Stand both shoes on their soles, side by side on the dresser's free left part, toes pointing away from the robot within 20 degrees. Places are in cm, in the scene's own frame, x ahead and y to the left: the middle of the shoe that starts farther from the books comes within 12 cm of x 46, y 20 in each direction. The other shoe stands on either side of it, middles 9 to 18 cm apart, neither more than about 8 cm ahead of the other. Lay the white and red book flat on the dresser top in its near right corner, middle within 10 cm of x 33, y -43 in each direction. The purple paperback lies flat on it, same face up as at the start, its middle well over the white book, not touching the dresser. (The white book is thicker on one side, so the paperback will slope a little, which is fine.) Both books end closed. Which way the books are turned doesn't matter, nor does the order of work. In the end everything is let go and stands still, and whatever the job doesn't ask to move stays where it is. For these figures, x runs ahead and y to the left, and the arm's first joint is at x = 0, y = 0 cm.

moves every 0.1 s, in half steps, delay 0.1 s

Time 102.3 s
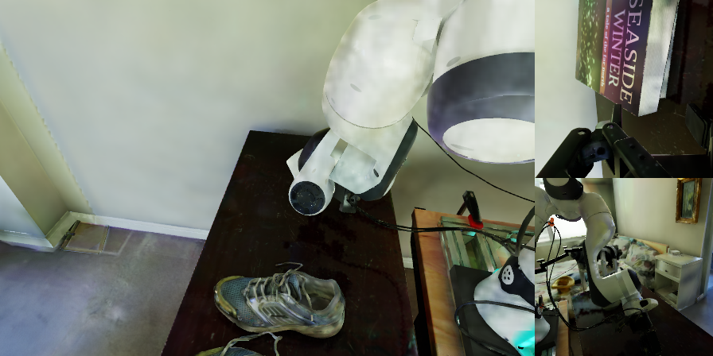C543 R540653424525551582486586450062e551521316

R537476476504508499500
R537476478504508501500
R531478479504508501500
R521482482502506502500
R512488488
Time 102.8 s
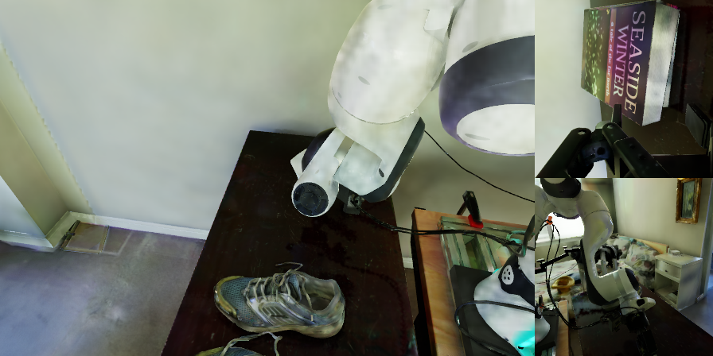C543 R544651422527550582485587452062e552519315

R505494495
hold
R499502504
R497502507
R497504507
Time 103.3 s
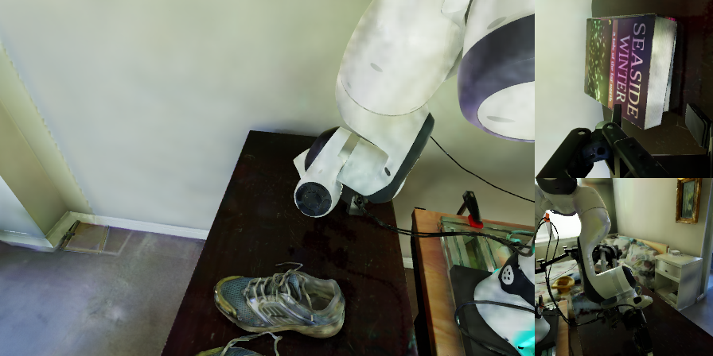C543 R545650420528550582484586452062e554516315

R497504507
R497504507
R497504507
R497504507
R497502507
R497502507
R495490495
R494478485
R489454469500500500505
R485428456500498498505
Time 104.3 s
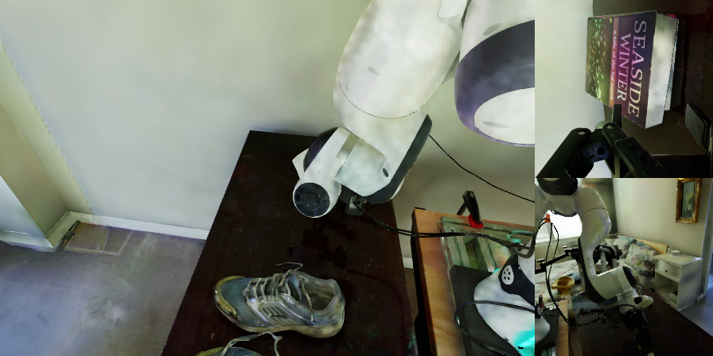C543 R544649421528549582483587453063e555516315

R488398449498498498512
R495376446494498499509
R506366448492500499516
R514366449488502500509
R519394452486502500511e676388575
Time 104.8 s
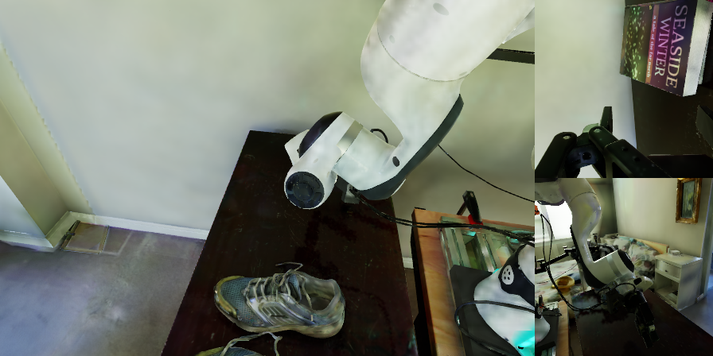C543 R539630418528544586485590459082e566505312

R521422454484500501500e656412578
R520458462484498501500
R515480469488496500500
R510494476489494498500
R507498483493494497500
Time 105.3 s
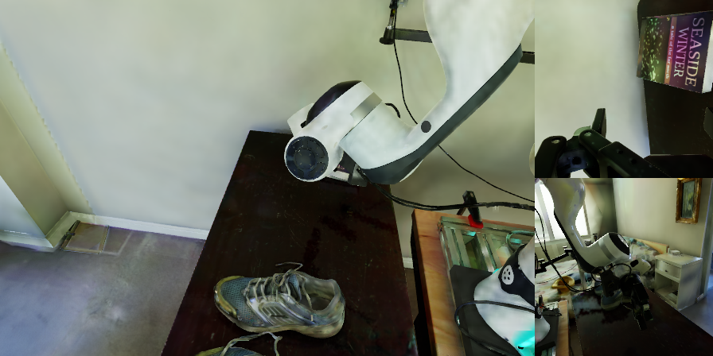C543 R541617413530549582482587455089e585492320

R504498487495494497500
R504498489497494496500
R502498489498494498500
R503498493
hold
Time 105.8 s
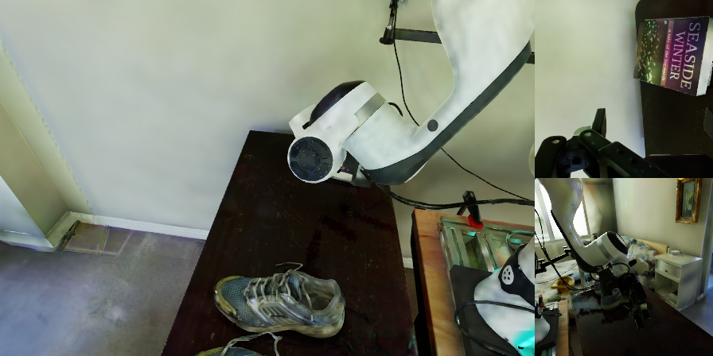C543 R541618412529549582484587454089e587491321

hold
hold
hold
hold
hold
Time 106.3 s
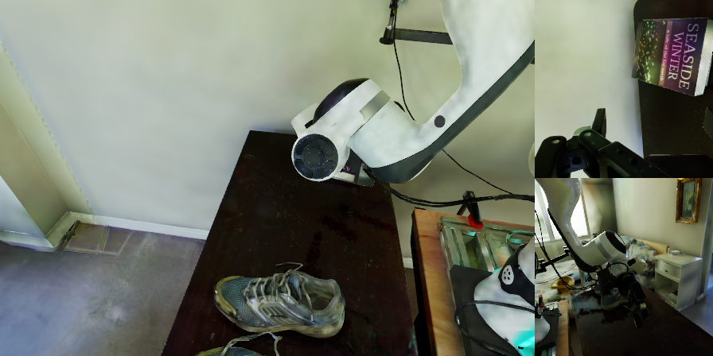C543 R542617411528550582484587452089e590491322

hold
hold
hold
hold
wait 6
R496500501
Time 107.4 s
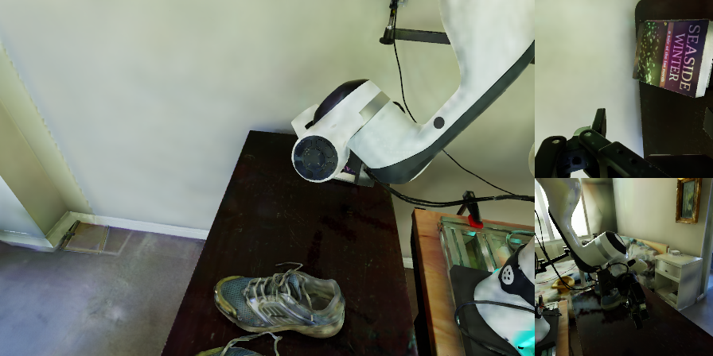C543 R542617412528550582485587453089e589491322

done
